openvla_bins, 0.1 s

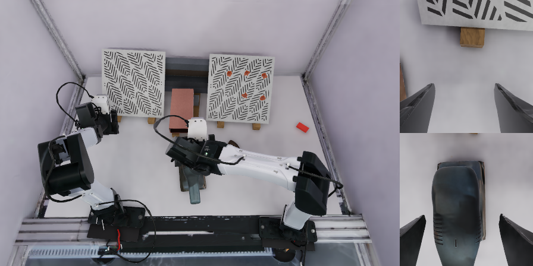R -20 73 854, -10 -26 96, 99 -7 9, 79. L -389 -34 1033, -2 -33 94, 100 1 2, 64. Camera 928, 0 -52 -86

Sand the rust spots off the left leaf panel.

128 128 128 128 128 128 254 128 128 128 129 128 128 204
